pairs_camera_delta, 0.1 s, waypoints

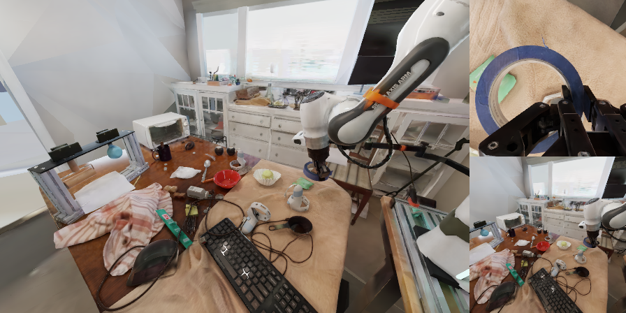R 361 84 691, 34 79 51, -5 56 -83, 17. Camera 599, 0 -86 -50

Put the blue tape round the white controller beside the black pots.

position x=-41 y=-37 z=+38 rotation rx=+1.2 ry=-6.0 rz=-4.3 grip=-17
